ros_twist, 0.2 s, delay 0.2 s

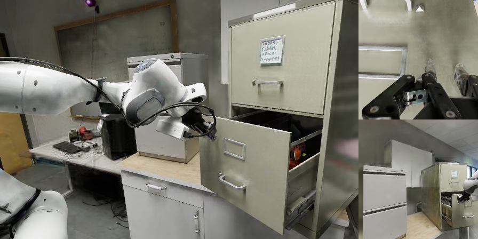R 463 -257 358, 63 -23 -74, 34 94 0, 35. Camera -171 -562 602, 80 54 -24, 55 -83 -6

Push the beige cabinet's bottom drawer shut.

twist: {linear: {x: 0.117, y: -0.045, z: 0.000}, angular: {x: 0.00, y: 0.00, z: -0.01}}
gripper: {position: 0.036}
